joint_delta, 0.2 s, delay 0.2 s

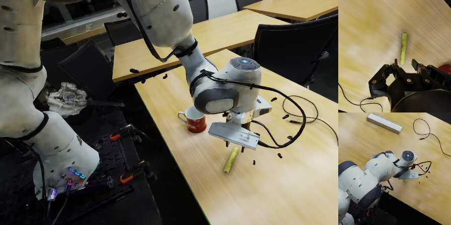R joints -18 40 -1 -119 2 159 -54, 541 -181 56, 0 0 -100, -53 85 0, 52. Camera 240 -487 628, 20 72 -66, 89 -41 -18

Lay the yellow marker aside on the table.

R496535501507500527497501
